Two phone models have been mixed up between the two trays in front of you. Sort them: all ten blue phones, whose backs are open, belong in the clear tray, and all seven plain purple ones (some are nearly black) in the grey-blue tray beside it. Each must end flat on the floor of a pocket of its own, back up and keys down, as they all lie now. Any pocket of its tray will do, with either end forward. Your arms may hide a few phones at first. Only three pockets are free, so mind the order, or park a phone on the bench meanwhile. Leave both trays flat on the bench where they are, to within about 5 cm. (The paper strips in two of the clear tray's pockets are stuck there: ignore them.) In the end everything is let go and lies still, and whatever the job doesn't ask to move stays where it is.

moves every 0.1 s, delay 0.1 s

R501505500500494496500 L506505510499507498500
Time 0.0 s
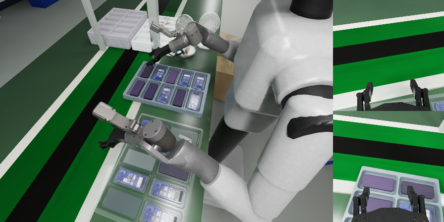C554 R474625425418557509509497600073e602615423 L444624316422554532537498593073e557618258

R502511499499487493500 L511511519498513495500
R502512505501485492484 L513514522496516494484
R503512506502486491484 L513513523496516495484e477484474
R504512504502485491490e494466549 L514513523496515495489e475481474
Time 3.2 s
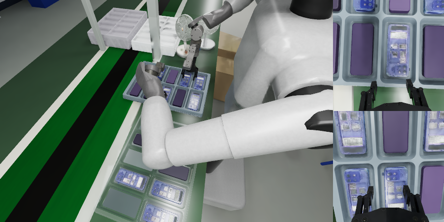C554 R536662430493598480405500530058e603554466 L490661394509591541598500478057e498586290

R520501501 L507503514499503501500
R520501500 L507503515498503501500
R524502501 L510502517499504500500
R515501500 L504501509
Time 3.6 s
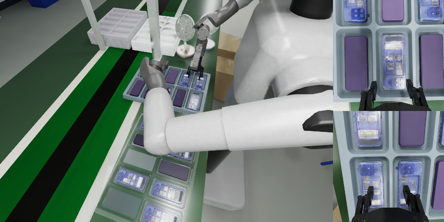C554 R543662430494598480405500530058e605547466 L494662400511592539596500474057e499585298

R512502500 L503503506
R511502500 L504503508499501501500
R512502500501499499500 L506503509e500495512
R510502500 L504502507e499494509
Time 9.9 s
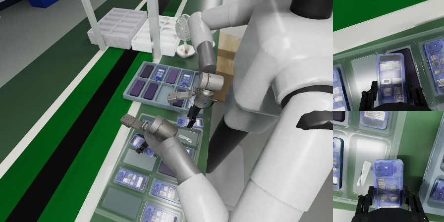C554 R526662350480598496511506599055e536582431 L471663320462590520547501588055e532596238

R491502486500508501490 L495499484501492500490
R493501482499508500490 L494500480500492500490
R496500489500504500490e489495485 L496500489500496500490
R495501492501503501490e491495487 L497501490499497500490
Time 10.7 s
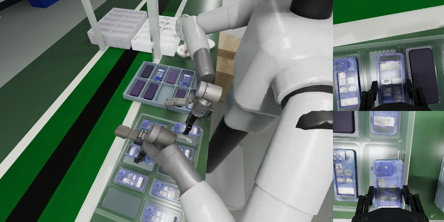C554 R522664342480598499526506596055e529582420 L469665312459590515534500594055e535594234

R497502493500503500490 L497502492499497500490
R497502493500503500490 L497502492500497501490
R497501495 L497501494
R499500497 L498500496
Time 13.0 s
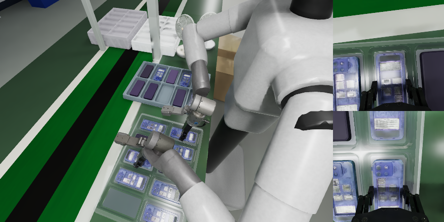C554 R519674340481598506532501595055e529586412 L467673310458590513530500595055e536596236

R500501500500500500505 L501503500499500499505
hold
hold
hold
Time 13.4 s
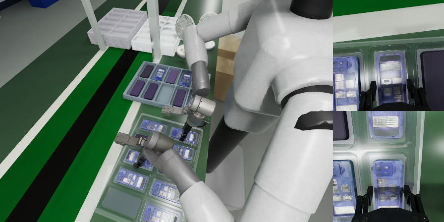C554 R519674340481598506532500595059e529586412 L467673310458590513530501595059e535597236

hold
R500491500 L501492500
R500481500 L501482500
R497479503 L499483501
R494482506500498501500 L498490502
R491486517500495501500 L500493503
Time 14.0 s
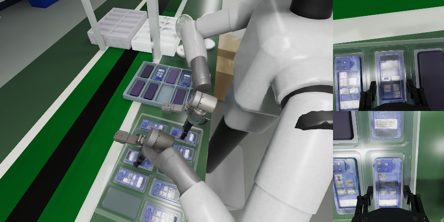C554 R519668341481598505531501595059e528581415 L468669310459590512530501595059e535596236

R487487525499493501500 L500491505
R485491530498493501500 L501492507
R485493530498493501500e513490536 L501493507
R486496532499493500500e515491534 L502496508
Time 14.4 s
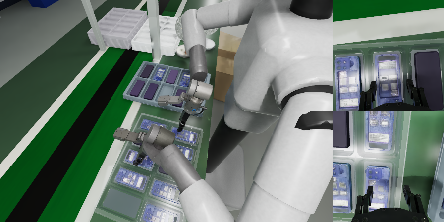C554 R514664351480598501519503598059e529575426 L468666312459590512530501595059e534597236

R486498530499493500500 L502497509
R485498531500493501500 L503499510
R486499532500492501500 L503499510
R486499532500492500500e519490527 L503499509
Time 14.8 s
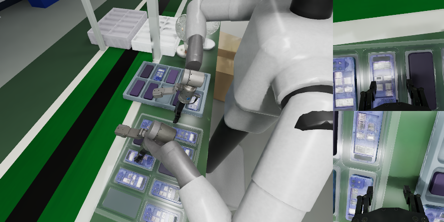C554 R509664362480598497508505600059e535571438 L469666315459590512530501595059e534598239

R485498533500493500500e520492526 L503499509
R485499531499494500500 L503499510
R484499532500493501500 L503499510
R484499533501493501500 L503499510
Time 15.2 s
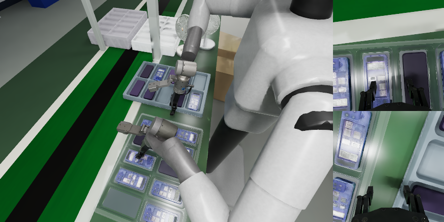C554 R504664374481598493496506600059e542567447 L470666318459590512530501595059e533600241

R485499534501493500500 L503500509
R484499534501493500500e518495515 L503500509
R484499534501493501500e518498514 L502500508
R485500531500493501500 L502500508
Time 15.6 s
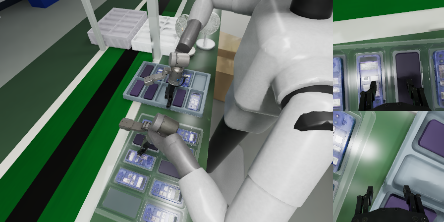C554 R498664386481598492483505598059e548563453 L471666322459590513530501595059e533602243

R486500532501493500500 L502500508
R484499533502494500500 L502501509
R484499533502493501500 L502502508e494500504
R485499533501493501500 L502502508e494499503
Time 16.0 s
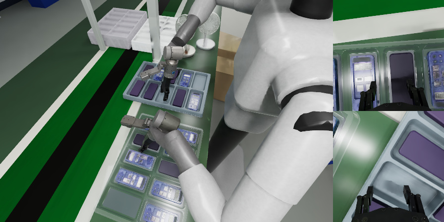C554 R493664398482598490472504596059e552560456 L473666326459590513530500595059e532604246

R485499534501493500500 L501502507
R486500531502494500500 L502501507
R487500526502495501500e504498502 L502501506
R491500521501496501500 L501501505
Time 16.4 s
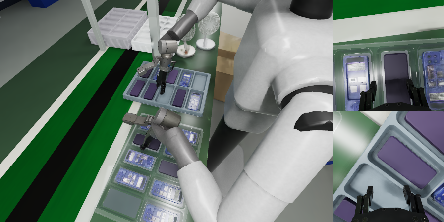C554 R488664409483598490462502592059e554558458 L473667328459590513530500595059e531604248

R494499513 L500501503
R496500510501499500500 L500500502
R495500510501498500500 L500500502e495496499
R494500511501498501500 Le494496499
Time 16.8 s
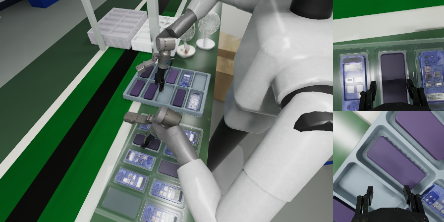C554 R486664414483598490459502591059e555558458 L474667330459590513530500595059e530605249

R495500509501498501500 L499500500
R496500508 L500500501
R495500509501499500500
R495500509501498500500e496493499 L500500502
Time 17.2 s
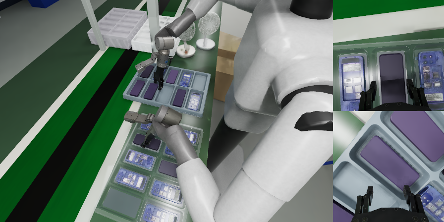C554 R484665417483598490456501590059e554557458 L474667330459590513531501595059e529604249

R496499507
R497499505 Le496496499
R497499502 Le496496498
R498499501
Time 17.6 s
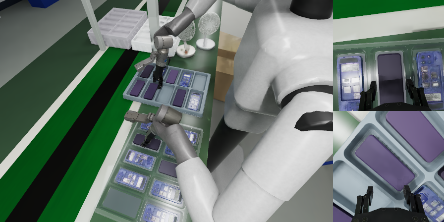C554 R484665418483598491455501589059e553556458 L474667331459590513530501595059e528604249

hold
hold
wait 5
L501504500
L501507501
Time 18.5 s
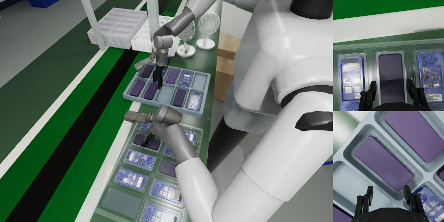C554 R483665418483598491455501589059e553556458 L474667331459590513530500595059e528604249

L501510500
L502511501
L502511500
L502510501
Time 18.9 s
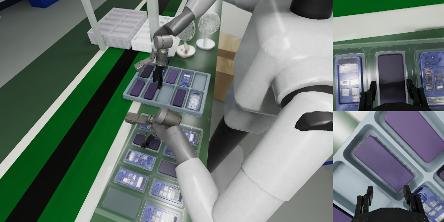C554 R483665418483598491455501589059e553556458 L474671331458590513530501595059e529604249

L501508500
L501507501
L501504500500500500460
L501502500500499500460
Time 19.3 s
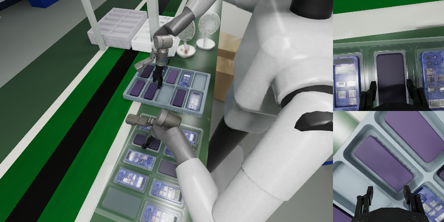C554 R483665418483598491455501589059e553556458 L474674331459590513530500595054e529604249

L501500500500500500460
L501500500500500500460e497497499
L501500500500500500460
L501489500
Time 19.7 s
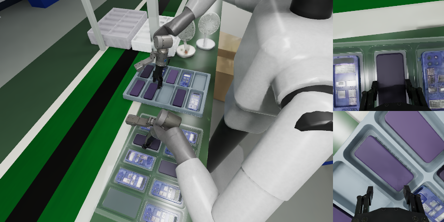C554 R483665418483598491455501589059e553556458 L474674331458590512529500596054e528604249

L501477500
R500499502500498501500 L499475505501502501490
R501499505500496501500e499492500 L499480508501504501490
R503499509500494500500e500490501 L504486517500510500490
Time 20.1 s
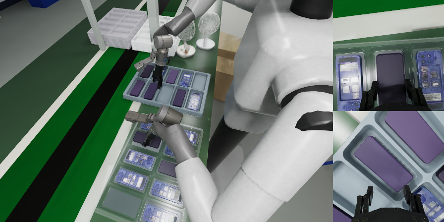C554 R483665419482598490453500588059e553555458 L475666332459590514532500595054e527603249

R502498513501492499500 L505487526500515501490
R501498515500492500500 L508491533501517500490
R501499515500492500500 L509494533501517500490
R502500515500492500500 L508497532500518501490
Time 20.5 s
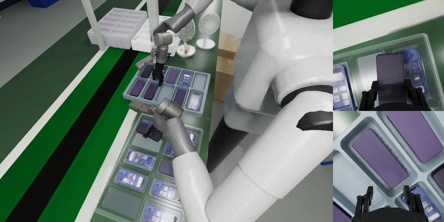C554 R484664424484598488442501582059e554551458 L478663343464590523553500585054e523603253

R501500515500492500500 L508499532500518501490
R502500516501492500500 L508499532500517500490
R502500516501492500500 L508499531500517500490e480492516
R502500514500492500500 L507499532500518501490e478488516
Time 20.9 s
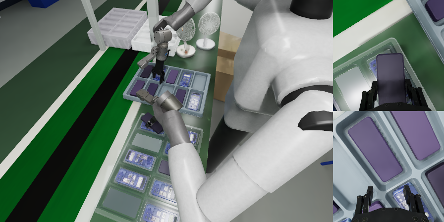C554 R485664429485598486432500573059e554549459 L483663356471590532572499569054e518602259

R501500515500493500500 L506499531499518501490
R501500515500492500500 L507499531500518501490
R502500515500492500500e505504503 L507498531500518501490
R502500515501492500500e506505503 L508499530499517500490e475479522
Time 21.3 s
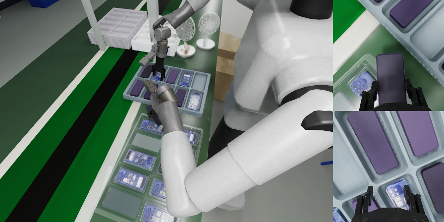C554 R485664435487598485423500564059e554548459 L486663369480590538588500548054e510598267

R502500513500493500500 L507499531500517500490e473475524
R502500513499492499500 L504498530500518502490
R502501515500492499500 L505499530500518502490
R501500515501492500500 L507499531500517501490
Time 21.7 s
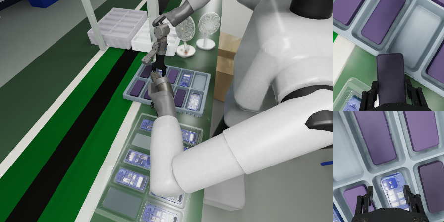C554 R486664440490598483416500555059e556549459 L490663382490590543597499524054e501590277

R502500513500492500500e505506502 L506499530499517501490e481471533
R502501514500492500500e505508502 L506498531500518501490e482469535
R502503513499493500500 L503498530500518502490
R502502508500496500500 L499500517499510502490
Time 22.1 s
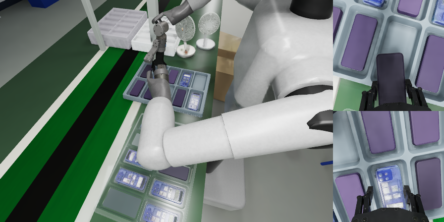C554 R486664445491598482410500544059e556550460 L495663394502590544600499498054e496581289

R502503508500496500500 L500500515499508502490
R502503507500495500500 L502501517500510501490
R503503509500495499500 L503499520501511501490
R502502504500497499500 L499500510500506501490
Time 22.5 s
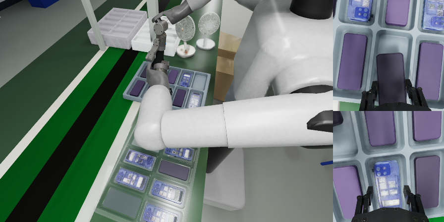C554 R486664448492598481407500537059e556551459 L496663401507590543599499485054e495577298

R502503504500498500500 L499500508500505501490
R502503504500497500500e502506501 L500501509500505501490
R503503505 L500501510500505501490
R502502503500499500500 L499501508500505501490
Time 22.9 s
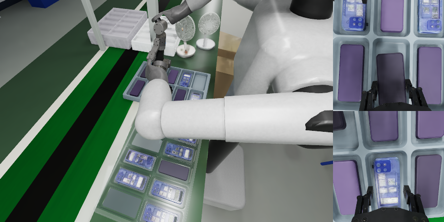C554 R486665450493598481406500534059e555552459 L498664405510590542598500478054e495575303

R502502503500498499500 L499501507500504501490
R502502503 L499501507500504500490
R501502503500498500500 L500501507500504500490
R502502502 L498500505500503501490e502503505
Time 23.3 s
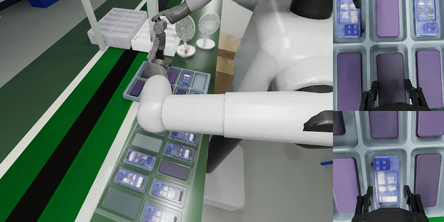C554 R486665451493598481405500532059e555552459 L498664408513590541596499473054e496574307

R502502501 L498499503e502504501
R502502501
R502501501
R502501500
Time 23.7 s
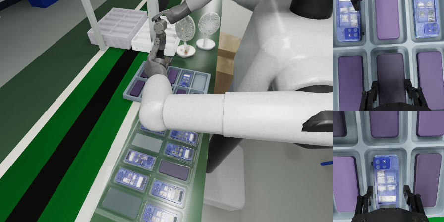C554 R487666451494598481405500531059e555553459 L498664408512590541596500471054e497575308

R502501500
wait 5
R500503499 L501504501
R500507498 L501507502
R499510498 L502511501
R499511499 L501512500
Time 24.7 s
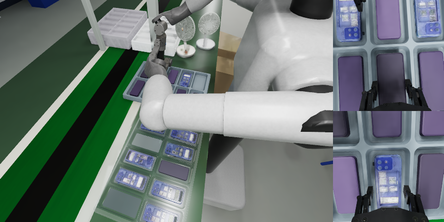C554 R487668451494598481405500531059e555554459 L498666409512590542596500471054e497575308

R499510500 L501512499
R498509500 L501511499
R499507499 L501509500e504511499
R499506499 L501507500e504511498
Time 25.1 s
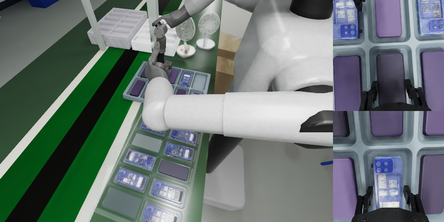C554 R487672451494598481405500531059e554556458 L497670409512590541596501471054e498578309

R499503499500500500460 L503504500500499499514
R500502499500500499460 L501502499500500500505
R499500499500500500460
R499500500500500500460
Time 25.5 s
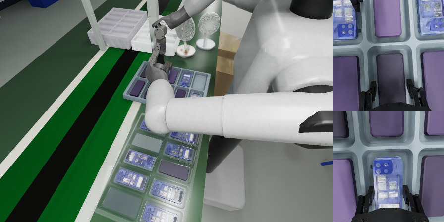C554 R487672451494598481405500531055e553556458 L498671409512590541596500471059e499580309

R499500499500500500460
hold
R499489500 L500491500
R499477500 L500481500
R498478499 L503479500
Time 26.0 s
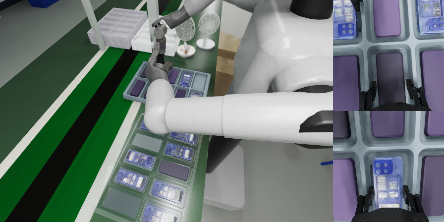C554 R488669451495598481405501531055e554555458 L498668408512590541596500471059e498579308

R497486497 L506484499
R498490494 L517490495499500500500
R498489492 L524493492498500500500
R498492489 L531497491497500500500
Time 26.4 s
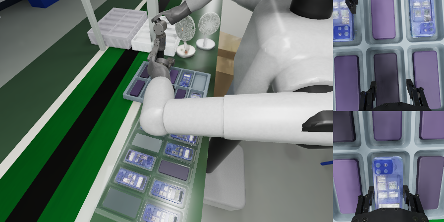C554 R487665449495598482405501531055e555552459 L503663406511591540596501471059e497578305

R497495487 L532500491497500500500e504514495
R496497485 L534500491497501500500
R495497484e501504500 L533500491
R496498483e501504500 L533499491498500500500
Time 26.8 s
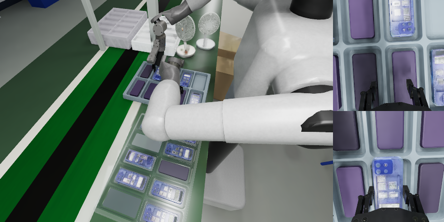C554 R486664444494598482405500531055e555551459 L515663403510593536596501471059e499583304

R498499483 L532500490497500500500
R498500484 L533499491497500499500e505508502
R496500484 L533499491497500500500e504506503
R498500490 L519500494
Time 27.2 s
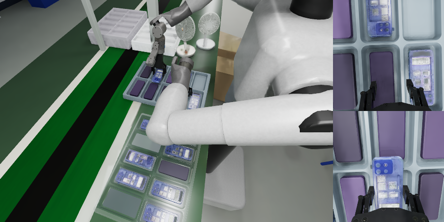C554 R486664438494598482405500532055e555552459 L526663399508594532596501473059e501587303

R498500491 L519501495
R498500491 L519501494498501500500
R498499489 L522501493e501500505
R498499493 L513500498e496491506
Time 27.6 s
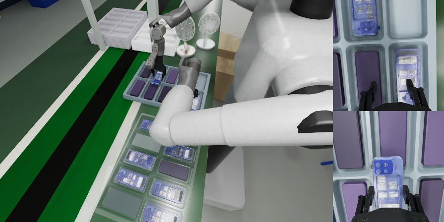C554 R486664435495598482405501531055e554552458 L534664396510595530596499472059e503590304

R498499494 L507501498
R498499494 L508501497499500501500
R498499494 L512502496e498494506
R498499494 L511501498e495488508
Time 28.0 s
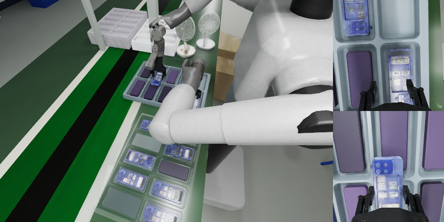C554 R486664433495598482405501531055e553552458 L538665395509595529596499472059e502588305

R498499495 L505501498
R498499495 L507501498499501501500
R498499495 L509501498e498491509
R499499495 L508501498e495485510
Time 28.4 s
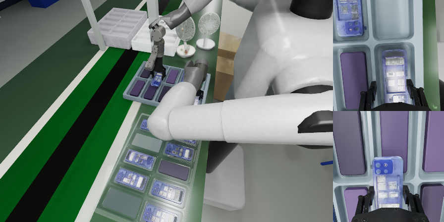C554 R485664432495598482405501531055e553553458 L541665395509595529596499472059e501585307

R499499497
R499499498
R498499499
R498499499
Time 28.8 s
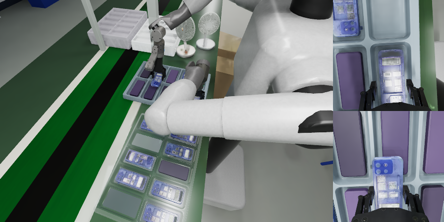C554 R485665431495598482405501531055e553553458 L540665394508595529596500471059e500583308

R498498499
hold
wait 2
L501503502
L502507503
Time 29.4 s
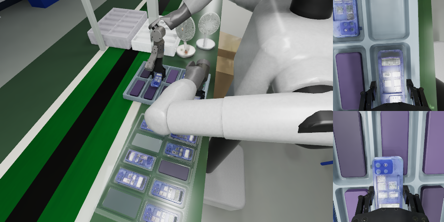C554 R485664431494598481405500531055e553553458 L541665395508595529596501471059e500582309

L501510502
L500512500e499493508
L500512499e499491508
L497510499
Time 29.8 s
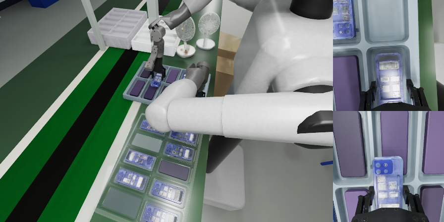C554 R485664431494598481405500531055e553552458 L541669395508595529596500471058e501582310

L498508499
L499506500
L500504500499500500460
L500502500499500500460
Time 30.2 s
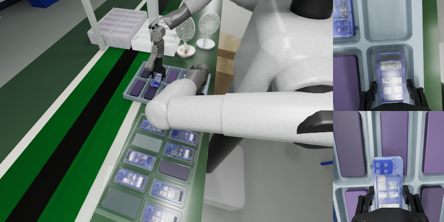C554 R485664431494598481405500531055e553552458 L541671395508595529596501471055e501581311

L500501499499500500460
L500501499500499499460
L500501499500499499460
L500490499
